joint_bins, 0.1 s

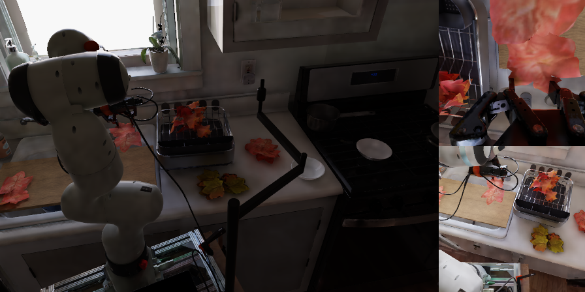R joints -28 -11 16 -139 -8 138 7, 490 -132 210, 14 -18 -97, 23 96 -15, 51. Camera -635 10 936, 71 -35 -61, -44 -90 1

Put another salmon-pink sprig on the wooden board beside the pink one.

132 136 135 135 122 126 144 120
